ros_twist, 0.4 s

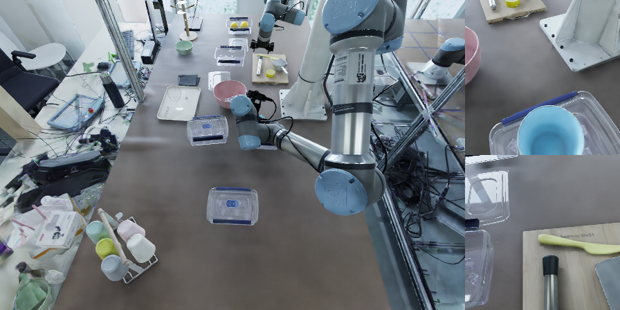R 247 -353 140, 2 -51 -86, -99 10 -8, 88. L 296 318 180, -23 -53 -82, -92 40 0, 88. Camera 368 1123 1015, 3 -59 -81, -100 -4 0

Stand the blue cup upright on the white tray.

right_twist: {linear: {x: 0.000, y: 0.000, z: 0.000}, angular: {x: 0.00, y: 0.00, z: 0.00}}
right_gripper: {position: 0.088}
left_twist: {linear: {x: -0.014, y: -0.030, z: -0.047}, angular: {x: 0.00, y: 0.00, z: 0.00}}
left_gripper: {position: 0.088}
